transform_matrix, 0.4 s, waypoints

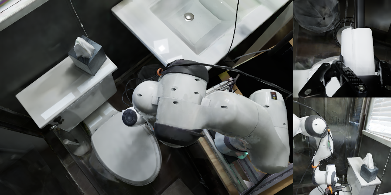R 242 -312 -155, -32 -10 -94, -31 95 0, 57. Camera 374 -91 1040, -13 -25 -96, -88 48 0
matrix: -0.896 -0.309 -0.320 0.242 -0.291 0.951 -0.105 -0.312 0.337 0.000 -0.942 -0.155; gripper: 0.057

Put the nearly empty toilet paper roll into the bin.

matrix: -0.910 -0.311 -0.274 0.301 -0.297 0.951 -0.092 -0.287 0.289 -0.003 -0.957 -0.125; gripper: 0.019
